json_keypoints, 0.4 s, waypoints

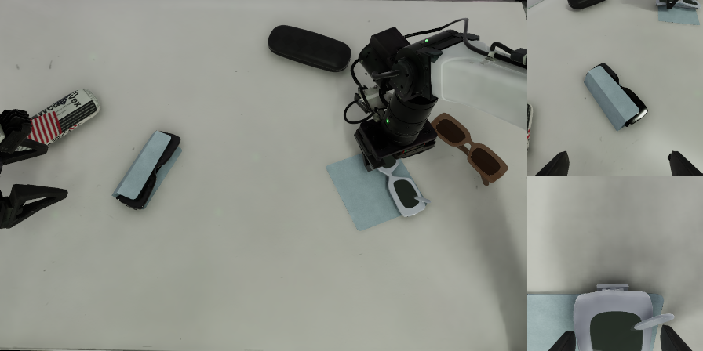R 381 -209 21, -1 0 -100, 37 -93 0, 60. L 298 296 137, 41 -71 -58, -86 -50 1, 77. Camera 2 -2 712, 45 0 -89, 0 -100 0
{"right": {"points": [382.2, -208.9, 141.5, 366.2, -171.7, 21.6, 395.8, -246.4, 21.4]}, "left": {"points": [249.1, 380.8, 205.9, 256.1, 271.2, 137.4, 339.7, 320.1, 136.2]}}

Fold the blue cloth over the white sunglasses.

{"right": {"points": [383.6, -207.8, 183.4, 367.2, -170.3, 63.5, 397.2, -245.8, 63.4]}, "left": {"points": [249.2, 380.8, 206.0, 255.8, 271.1, 137.5, 339.9, 320.2, 136.1]}}
